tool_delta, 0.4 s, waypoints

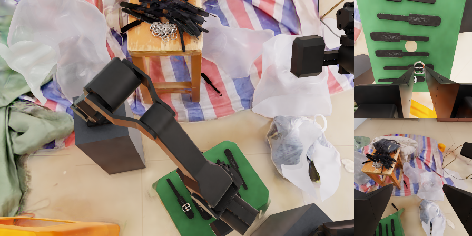R 264 460 332, -10 65 76, 99 0 13, 86. L 59 798 96, 5 100 3, 53 0 -85, 16. Camera 742, -2 93 37, 100 2 0

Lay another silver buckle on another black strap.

R500500500500500500500 L475509505500499499497
